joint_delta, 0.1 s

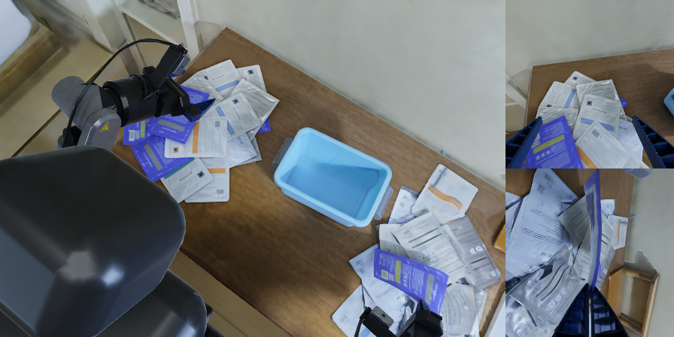R joints 21 -32 -33 -109 110 -52 -36, 343 -462 123, 77 9 -63, 63 6 77, 2. L joints -7 9 5 -138 -163 -82 -88, 438 203 220, 81 -15 -57, -17 -99 1, 101. Camera 100 -202 1041, 29 21 -93, 59 -81 0

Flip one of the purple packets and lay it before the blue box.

R500498497499499499500498
